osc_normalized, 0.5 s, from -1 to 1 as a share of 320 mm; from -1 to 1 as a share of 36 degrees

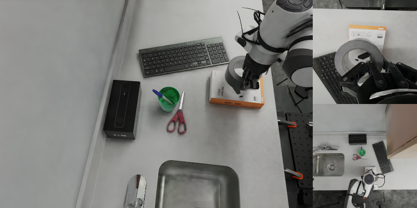R 392 -155 108, 0 -1 -100, 0 100 -1, 22. Camera 648 303 809, 5 -45 -89, -100 -9 -1

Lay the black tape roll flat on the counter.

[-0.055, 0.186, 0.001, 0.000, 0.000, 0.000, 0.99]
